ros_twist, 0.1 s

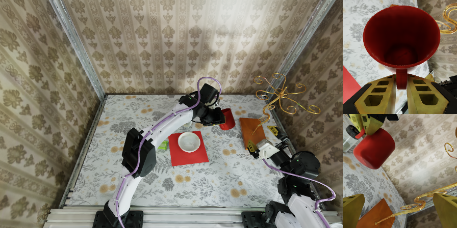R 291 -287 223, 94 35 -2, 23 -54 81, 92. L 366 -137 212, 13 -70 -70, -24 -71 66, 11. Camera -70 77 811, 63 2 -78, 1 -100 -1

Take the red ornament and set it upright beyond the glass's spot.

right_twist: {linear: {x: -0.103, y: -0.231, z: -0.039}, angular: {x: 0.38, y: 0.75, z: -1.27}}
right_gripper: {position: 0.093}
left_twist: {linear: {x: 0.142, y: 0.032, z: -0.217}, angular: {x: 0.60, y: -0.96, z: -0.23}}
left_gripper: {position: 0.000}
